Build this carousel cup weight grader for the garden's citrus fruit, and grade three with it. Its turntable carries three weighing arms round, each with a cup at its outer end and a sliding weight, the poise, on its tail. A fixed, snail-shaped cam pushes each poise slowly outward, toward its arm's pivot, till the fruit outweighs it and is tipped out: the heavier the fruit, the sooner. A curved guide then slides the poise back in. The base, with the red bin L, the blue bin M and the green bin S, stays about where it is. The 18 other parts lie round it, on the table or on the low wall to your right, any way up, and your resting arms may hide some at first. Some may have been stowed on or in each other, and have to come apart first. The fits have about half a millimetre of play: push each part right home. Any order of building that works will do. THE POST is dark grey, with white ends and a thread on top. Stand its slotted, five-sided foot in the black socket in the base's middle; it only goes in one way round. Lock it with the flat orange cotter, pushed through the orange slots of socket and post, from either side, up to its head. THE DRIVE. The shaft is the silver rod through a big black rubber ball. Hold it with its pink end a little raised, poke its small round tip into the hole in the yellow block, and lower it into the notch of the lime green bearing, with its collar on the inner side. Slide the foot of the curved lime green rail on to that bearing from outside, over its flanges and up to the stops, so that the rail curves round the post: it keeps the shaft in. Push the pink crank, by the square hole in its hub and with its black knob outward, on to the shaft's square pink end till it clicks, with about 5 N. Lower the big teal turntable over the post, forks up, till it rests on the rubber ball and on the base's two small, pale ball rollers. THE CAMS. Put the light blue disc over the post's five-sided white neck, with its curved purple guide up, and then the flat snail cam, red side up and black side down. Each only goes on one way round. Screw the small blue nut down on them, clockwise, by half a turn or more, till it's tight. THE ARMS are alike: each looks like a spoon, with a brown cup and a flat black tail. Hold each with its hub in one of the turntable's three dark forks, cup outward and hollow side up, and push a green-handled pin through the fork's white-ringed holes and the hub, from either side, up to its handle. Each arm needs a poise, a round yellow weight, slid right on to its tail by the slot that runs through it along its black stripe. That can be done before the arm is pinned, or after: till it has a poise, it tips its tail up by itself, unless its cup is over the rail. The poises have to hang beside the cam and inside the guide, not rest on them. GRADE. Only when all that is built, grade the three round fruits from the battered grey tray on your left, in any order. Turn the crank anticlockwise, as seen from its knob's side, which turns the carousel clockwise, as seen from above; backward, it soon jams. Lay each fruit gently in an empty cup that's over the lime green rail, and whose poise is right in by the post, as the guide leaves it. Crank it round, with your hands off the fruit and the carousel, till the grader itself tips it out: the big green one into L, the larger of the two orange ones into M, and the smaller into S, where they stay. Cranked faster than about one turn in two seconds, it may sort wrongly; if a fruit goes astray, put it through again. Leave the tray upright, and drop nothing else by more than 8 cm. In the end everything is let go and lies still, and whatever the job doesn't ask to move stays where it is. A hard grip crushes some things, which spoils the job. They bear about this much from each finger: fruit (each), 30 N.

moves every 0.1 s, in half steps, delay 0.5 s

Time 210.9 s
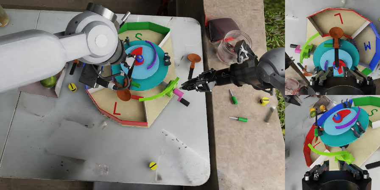C569 R533699332424564507545545577022e620613249 L488669340516592535409500542021e401574270

hold
hold
L492510506500494498500e492510506
L467534524500480494500e467536516
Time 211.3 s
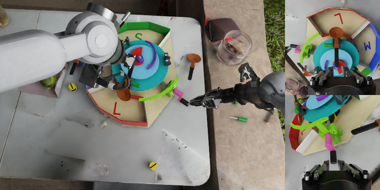C569 R542718326425566507551550570022e623621247 L488669340516592535409500542021e401574270

L428570538499462488500e437574527
L390604538495448488500e415604526
L359632521489436489500e407622515
L344646492484430493500e410624499
L344642464482434499500e421614484
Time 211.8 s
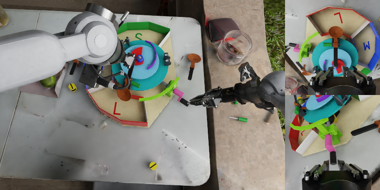C569 R542717326425566508551550570022e623621247 L486670342516592536407501538021e399576270

L372618447484448503500e439590477
L422574458488468501500e463556482
L473530479494488500500e484524491
L496502496
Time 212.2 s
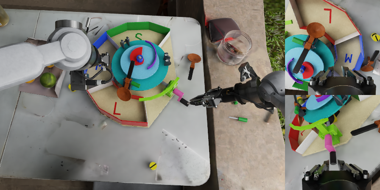C569 R542718326425566508551550570022e623621247 L461691350506592538400508497021e384595274

hold
hold
hold
hold
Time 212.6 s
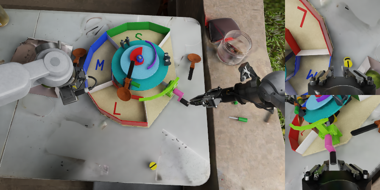C569 R542718326425566508551550570022e623621247 L439711342494596529406505465021e373611271

L482516501498490500500e498510502
L450544503492474504500e500524508
L440550501488470505500e499526510
L468528500494484502500e500514506
L494506502
hold
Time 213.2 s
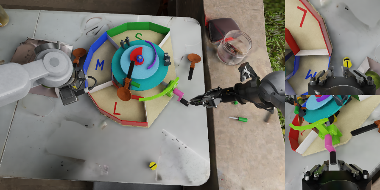C569 R542718326425566508551550570022e623621247 L438712342494596529407505463021e372612271

hold
hold
hold
L498510504500502502518
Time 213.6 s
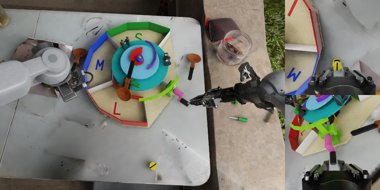C569 R542718326425566508551550570022e623621247 L430718342488597523413501450021e372615272

L498518506502502502518
L500518502500502502513
L498518500
L500516502
L498516502
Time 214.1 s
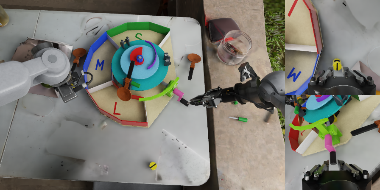C569 R542718326425566508551550570022e623621247 L430719342488597523413501451024e372615272

L500512502
L498512502
L498512502
L498512502
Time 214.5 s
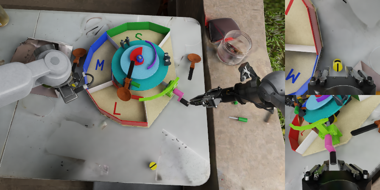C569 R542718326425566508551550570022e623621247 L430721343488596524413501451039e373616273

L500508500
L500504500
hold
hold
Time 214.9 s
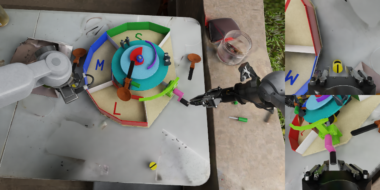C569 R542718326425566508551550570022e623621247 L430723344488596524413501451039e373617274

hold
hold
hold
L502502500500500500461
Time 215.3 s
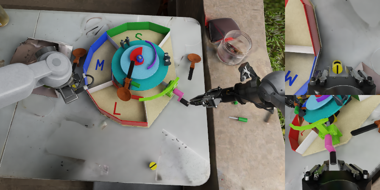C569 R542718326425566508551550570022e623621247 L429725344488596523413501451039e373617274

L500502500500500500461
L500500500500500500474
L500500500500500500475
L500500500500500500475
L500500500500500500475
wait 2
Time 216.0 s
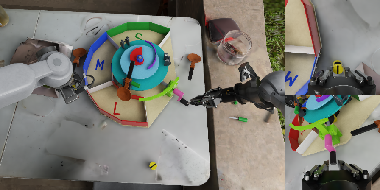C569 R542718326425566508551550570022e623621247 L430725344488596523413501452026e373617274

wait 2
L500466500
L500434500
L504410508
L506408508
L504410506
L504410506e503452480
L504444506e505462486
L498476506
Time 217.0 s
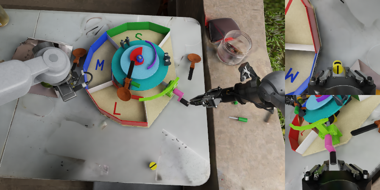C569 R542718326425566508551550570022e623621247 L429718343487597522413499451026e372614272

L498500500
hold
hold
hold
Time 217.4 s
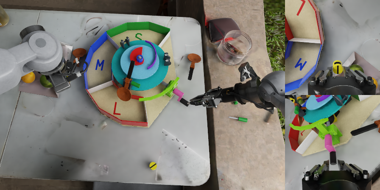C569 R542718326425566508551550570022e623621247 L430701344488597523413501452026e372608269

hold
L502498504502502500490e502498500
L503498512508504504490e504496504
L505498522515506511490e510492508
L514498533521512513490e513490513
L524494541527518513490e517486515
L536486546533522514490e519484515
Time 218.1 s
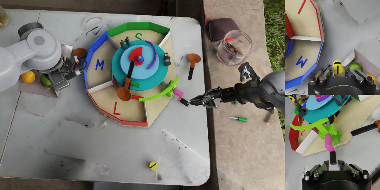C569 R542718326425566508551550570022e623621247 L429700344488596524412501452026e372606268

L550478545537528514490e523482517
L570470544541534512490e525480519
L588464535542538510490e529480519
L607460521540544508490e531480520
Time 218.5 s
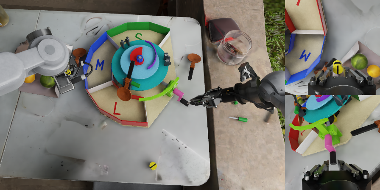C569 R542718326425566508551550570022e623621247 L431699351483591537410500457026e375605270

L622456506540546504490e529480519
L629456486536548500490e529480517
L632460469532550500490e527482515
L624462456528546497490e525484513
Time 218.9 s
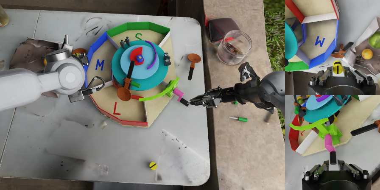C569 R542718326425566508551550570022e623621247 L443693362486574566403502477026e379601274

L611470446520540497490e523486513
L593476447516534497490e520488509
L570482455512528497490e514490507
L540492470506516498490e508494502
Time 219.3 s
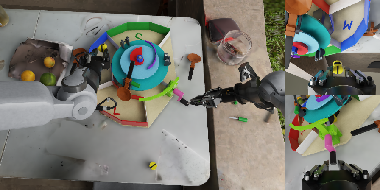C569 R542718326425566508551550570022e623621247 L468682363511551585401502512026e385597277

L513496487502506500490e502498500
L504498496
hold
hold
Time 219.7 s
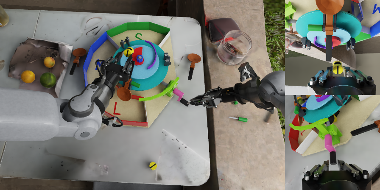C569 R542718326425566508551550570022e623621247 L490676354536537586408500538026e389595280

hold
L500502498
L498506496
L498508496
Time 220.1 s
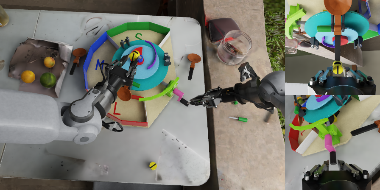C569 R542718326425566508551550570022e623621247 L493675351540536584410500543026e390594280

L498506496e488522503
Le488520503
L500504496
L500506496
L498508494
L496508496e486526503
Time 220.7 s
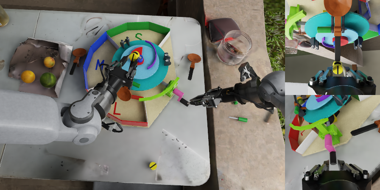C569 R542718326425566508551550570022e623621247 L493676351540535584410499543026e390595280

L496510494e482532503
L498508494
L500508492
L498506496
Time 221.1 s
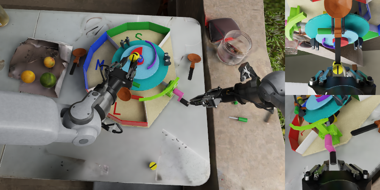C569 R542718326425566508551550570022e623621247 L493676350540535584410500543026e388597280

L498508496e490522503
L496510494e488526503
L498510492
L500506494
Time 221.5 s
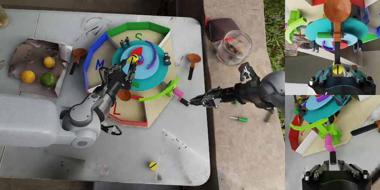C569 R542718326425566508551550570022e623621247 L492678349540535584410500543026e386601281

L498506496
L496508494
L496512494e490522501
L496510496e490524501
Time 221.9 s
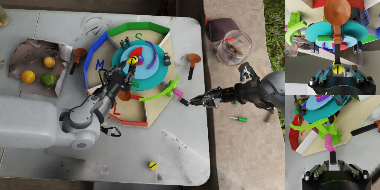C569 R542718326425566508551550570022e623621247 L491680349540535584410500543026e385604281

L498506494
L498506494
L498508494
L496508496
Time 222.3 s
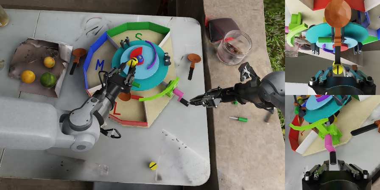C569 R542718326425566508551550570022e623621247 L491681348540535584410499543026e385605281

L496508494e492520502
L496510494e490524501
L498510494
L498506496
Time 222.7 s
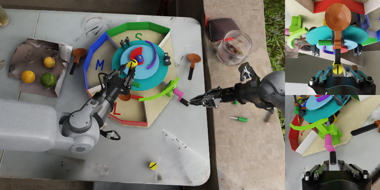C569 R542718326425566508551550570022e623621247 L491682347540535584410500543026e383608281

L498506496
L496508494
L496512492
L498508494e494518500
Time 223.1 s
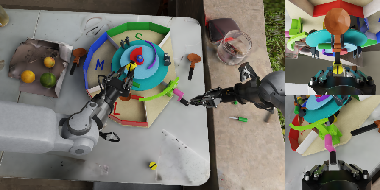C569 R542718326425566508551550570022e623621247 L490684346540535584410500543026e382610281

L498508494e492520500
L498506494
L498506496
L498504498
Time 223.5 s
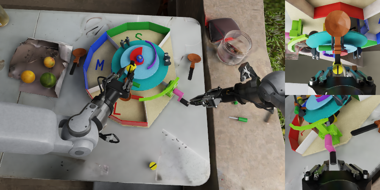C569 R542718326425566508551550570022e623621247 L490685345540535585410500543026e382611281

hold
hold
hold
hold
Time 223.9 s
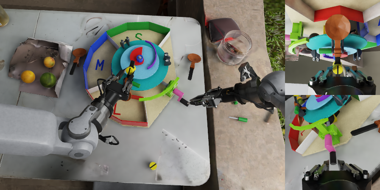C569 R542718326425566508551550570022e623621247 L489686344540535584410500543026e381614281

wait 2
L502504504488500507490
L504510508471498515490
L511492521471498515490
L513488523471500515490
L511492523471500515490
L509494522471500515490
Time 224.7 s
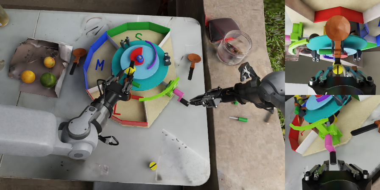C569 R542718326425566508551550570022e623621247 L489688344540538583410500543026e381613281

L509496522469500514490
L507498524469498514490
L507494524486498507490
L507494522488498507490
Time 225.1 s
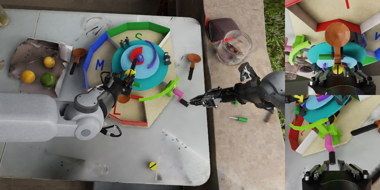C569 R542718326425566508551550570022e623621247 L490692344533563571409500542026e384606281

L503502512482500509490
L505500512482500509490
L503502510482498509490
L505502510480500509490
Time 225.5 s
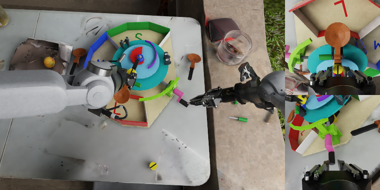C569 R542718326425566508551550570022e623621247 L490693346525580554410499543026e390599283

L503504510480500509490
L503500510488498505490e536478508
L504498506e522482501
L500496504
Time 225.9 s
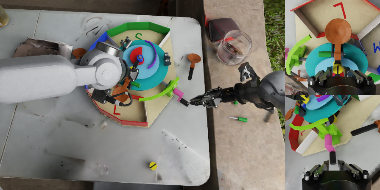C569 R542718326425566508551550570022e623621247 L490695347519589542409499542026e396597286

hold
hold
hold
L502500500500502500514
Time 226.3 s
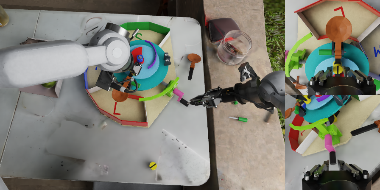C569 R542718326425566508551550570022e623621247 L491696348515594532409500542026e402594288

L500500500500502500508
L500500500500500500506
hold
hold
